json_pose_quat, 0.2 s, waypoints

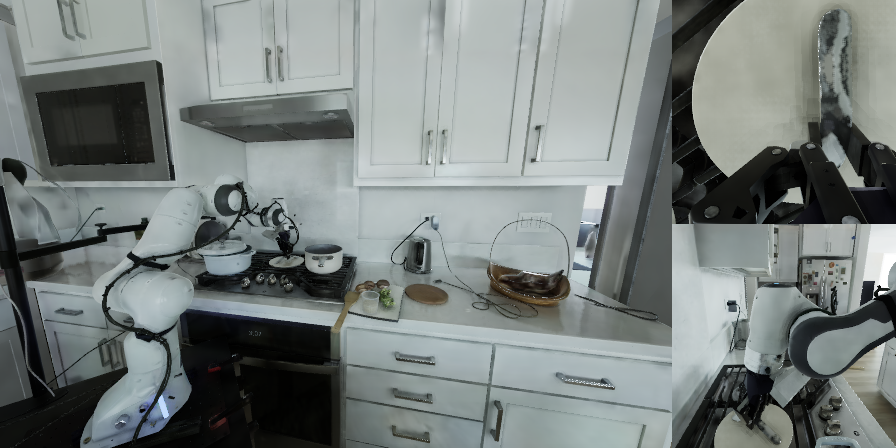R 572 493 79, 15 10 -98, -19 98 7, 21. Camera 113 -724 486, 54 82 -17, 83 -55 0
{"arm": {"position": [0.572, 0.493, 0.079], "rotation": [0.078, -0.093, 0.992, 0.042], "gripper": 0.021}}

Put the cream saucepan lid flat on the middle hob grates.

{"arm": {"position": [0.570, 0.495, 0.077], "rotation": [0.079, -0.092, 0.992, 0.043], "gripper": 0.000}}
